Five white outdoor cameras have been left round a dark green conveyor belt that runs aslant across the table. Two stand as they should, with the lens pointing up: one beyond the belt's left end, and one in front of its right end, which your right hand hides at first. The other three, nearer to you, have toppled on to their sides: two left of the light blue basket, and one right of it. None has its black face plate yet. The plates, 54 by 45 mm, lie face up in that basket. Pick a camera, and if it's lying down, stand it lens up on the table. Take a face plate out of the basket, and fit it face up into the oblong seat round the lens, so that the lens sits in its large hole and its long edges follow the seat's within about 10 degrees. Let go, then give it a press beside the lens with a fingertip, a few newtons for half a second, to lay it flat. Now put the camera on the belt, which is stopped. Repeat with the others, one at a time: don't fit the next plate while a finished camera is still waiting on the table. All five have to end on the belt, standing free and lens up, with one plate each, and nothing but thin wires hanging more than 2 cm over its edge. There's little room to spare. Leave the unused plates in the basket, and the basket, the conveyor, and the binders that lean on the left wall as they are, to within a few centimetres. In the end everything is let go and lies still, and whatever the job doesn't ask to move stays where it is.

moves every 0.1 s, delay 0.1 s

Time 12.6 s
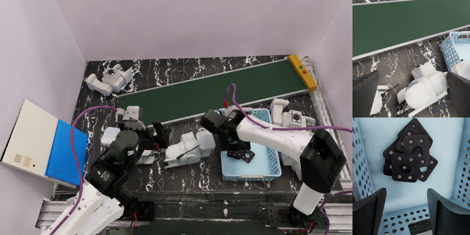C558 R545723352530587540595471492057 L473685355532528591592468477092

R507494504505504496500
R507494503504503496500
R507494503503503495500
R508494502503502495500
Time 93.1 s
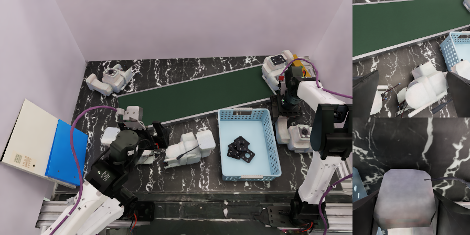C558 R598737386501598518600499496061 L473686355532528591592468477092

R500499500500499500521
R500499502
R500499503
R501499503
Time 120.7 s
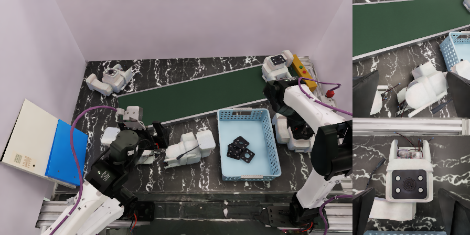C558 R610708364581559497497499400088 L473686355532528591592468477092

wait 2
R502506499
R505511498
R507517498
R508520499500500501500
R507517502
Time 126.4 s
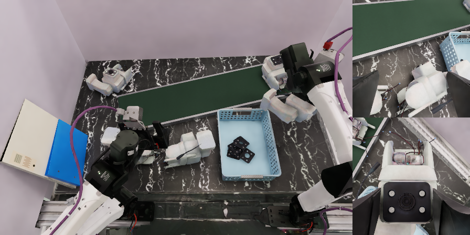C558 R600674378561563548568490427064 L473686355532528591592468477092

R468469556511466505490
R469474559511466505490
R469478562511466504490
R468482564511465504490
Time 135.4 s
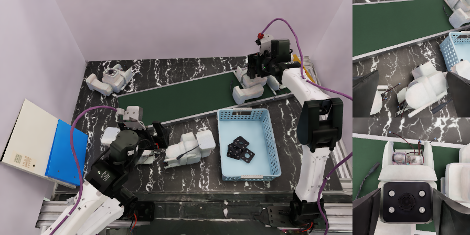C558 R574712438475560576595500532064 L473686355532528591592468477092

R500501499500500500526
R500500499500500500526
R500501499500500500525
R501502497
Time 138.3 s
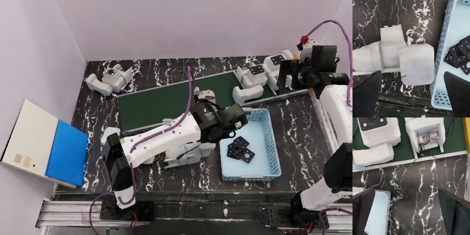C558 R597688401497565576600501504089 L514694353491578561599499516084

R536491475494515500500 L495507489491496509500
R540489476494516500500 L496504491492496508500
R535485480496515500500 L495505492493497507500
R531479485498513499500 L492506493495497507500
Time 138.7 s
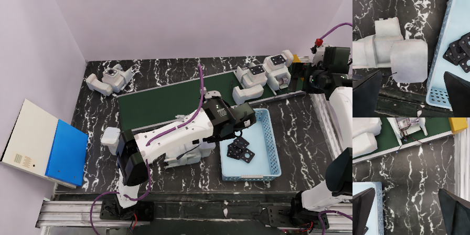C558 R607688395505570572600501492089 L517697352487582556598503518084

R525479488499511499500 L489504493496498506500
R524481490499511499500 L490502494497498506500
R523485491498510500500 L491501495497499505500
R521489492498509500500 L491502496497499505500
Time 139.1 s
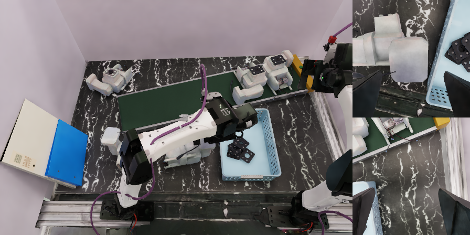C558 R613683392511570570599501483089 L518698352485583554598506519084

R517491494498508500500 L491502496497499505500
R516494495498507500500 L491501496498499505500
R516495496497507500500 L491501495498499505500
R517495498498507500500 L491500496498499505500
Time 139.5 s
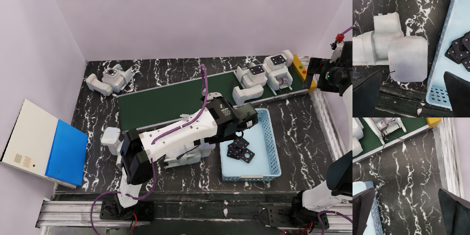C558 R616681391514570570598501479089 L518698352485583553598506519084

R518495499497508500500 L490500496498499505500
R515499499497507500500 L491500497498499504500
R512500499497506500500 L493500497499499503500
R509501498498505500500 L496500498
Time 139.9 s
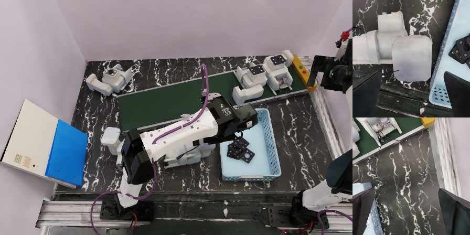C558 R618679391516571569597501476089 L516698351482583552598509520084

R509500499498504500500 L498500499
R509500499498504499500
R509500499498504499500
R508500499499504499500
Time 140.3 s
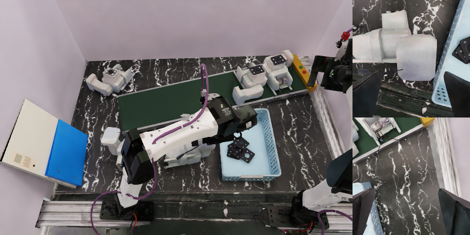C558 R619679390517571568597500475089 L515698350480583551597510520084

R505500500
R503500500
hold
hold
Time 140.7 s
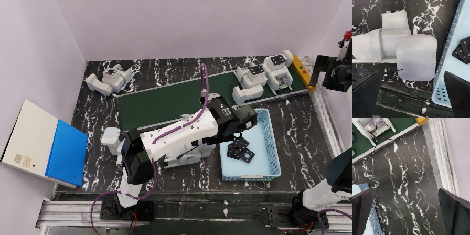C558 R621680390520572567596499472089 L515698350480583551597510520084

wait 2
L502504504
L503508507
L503514510
L501519510
L498522510
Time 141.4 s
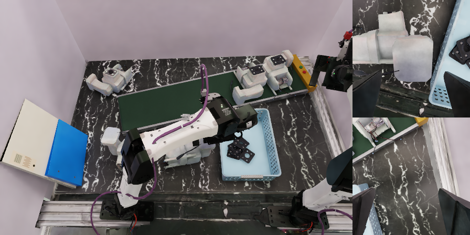C558 R621680390520572567596499472089 L516699351482583552597508521084

L498521509
L499517508
L499515507
L498514506499502502500
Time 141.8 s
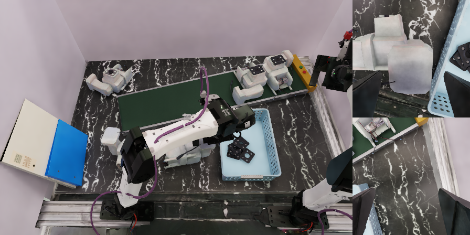C558 R621680390520572567596499472089 L516704354481583552597508522084

L497515505499502503500
L496514504499502503500
L496512503499502503500
L496509502499502503500
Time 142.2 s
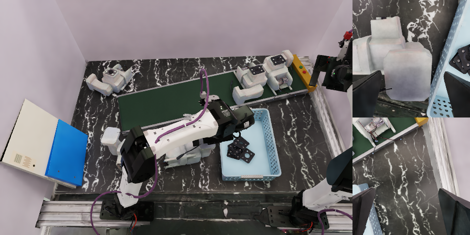C558 R621680390520572567596499472089 L516707355481583552597508522084

L496507502499501503500
L495506502499501503500
L495506501499501503500
L495506501499501503500
L495506501499501503500
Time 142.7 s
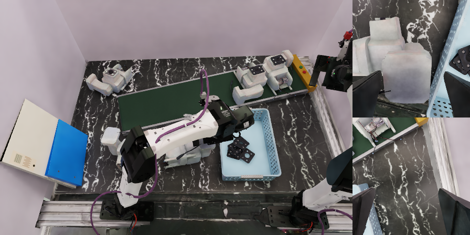C558 R621680390520572567596499472089 L516707355481583552597508522084

L497504501
L498502501
hold
hold
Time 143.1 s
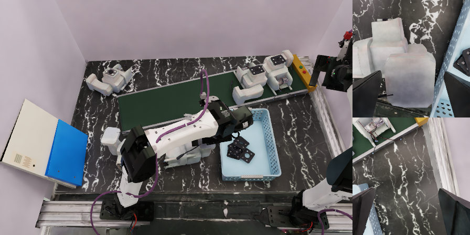C558 R621680390520572567596499472089 L515708355480583551597511521084

hold
hold
L500500500500500500460
L500500500500500500460
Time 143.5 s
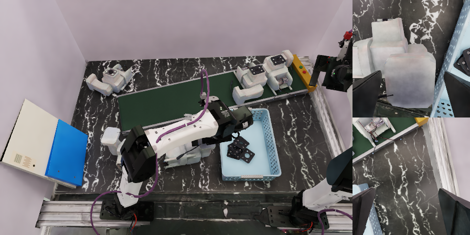C558 R621680390520572567596499472089 L515709355480583551597511521080

L500500500500500500460
L500500500500500500460
L500500500500500500460
L500500500500500500460
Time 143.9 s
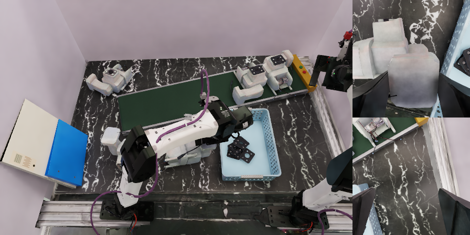C558 R621680390520572567596499472089 L515709355480583551597511520059

L500495500
L501491500
L501482503
L503472507501502499490
L502466518501505499490
L499465523501507499490
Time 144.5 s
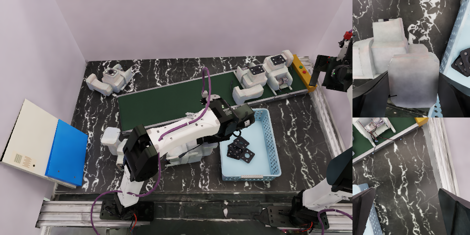C558 R621680390520572567596499472089 L517707357480583552597510520059

L497471522500508500490
L496481520499509501490
L498487516498509502490
L501489515499509501490
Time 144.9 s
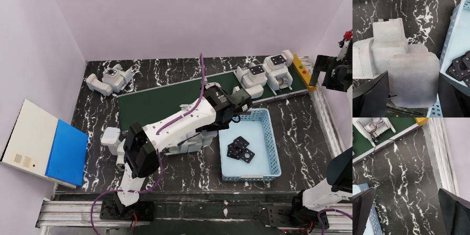C558 R621680390520572567596499472089 L516701364483583553598510516059

L504488515500508499490
L504487512501507498490
L505486511501507497490
L507486511502506496490
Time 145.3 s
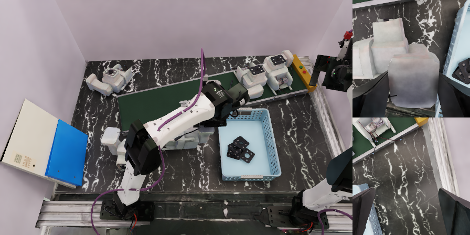C558 R621679390520572567596499472089 L515702368482584551598514510059

L507486512502506496490
L507487513502505496490
L507487510502504495490
L507486508503503495490
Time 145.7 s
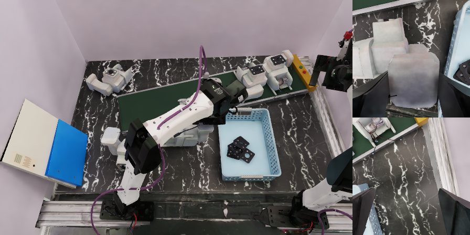C558 R621679390520572567596499472089 L515702370484585551599515507059

L507486505503503495490
L507485503503502496490
L507486502503502496490
L506486502502502496490
